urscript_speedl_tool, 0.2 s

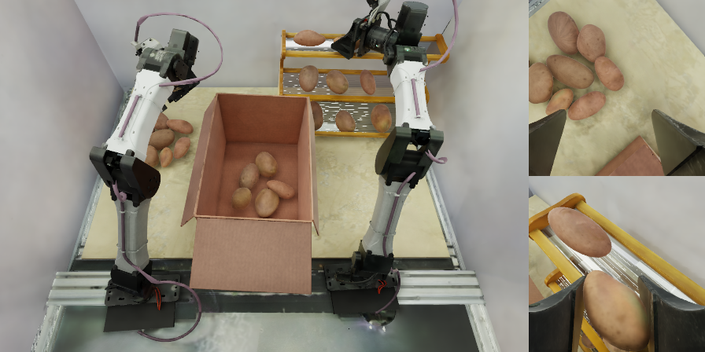R 228 533 745, -71 16 69, 70 7 71, 51. L -268 623 613, -50 67 55, 68 -9 73, 87. Camera 859, 1 88 48, 100 -1 0

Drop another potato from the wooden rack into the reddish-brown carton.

speedl(in_tool([0.003, -0.300, -0.055, -0.37, -0.65, 0.08]), a=5) # right
rq_move(224) # right
speedl(in_tool([-0.067, -0.029, 0.263, 0.46, 0.04, -0.08]), a=5) # left
rq_move(1) # left
